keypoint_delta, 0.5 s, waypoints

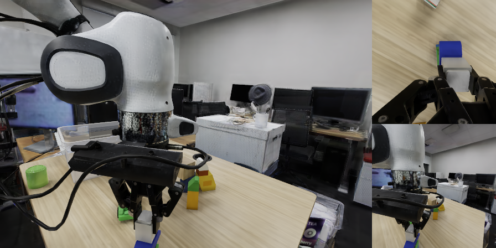R -62 261 285, 0 100 -1, -98 0 21, 32. Camera 356, 1 23 97, 100 -5 0

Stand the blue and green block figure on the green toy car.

R446469602467501507531500501
